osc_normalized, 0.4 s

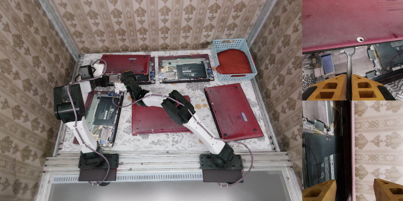R 493 184 74, 90 35 -25, 27 0 96, 40. L 485 317 63, 69 -28 -67, -25 -96 15, 5. Camera -181 -14 976, 49 5 -87, 1 -100 -5

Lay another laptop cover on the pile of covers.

[0.102, 0.045, -0.036, 0.000, 0.000, 0.000, 0.13, 0.000, 0.000, 0.000, 0.000, 0.000, 0.000, 1.00]
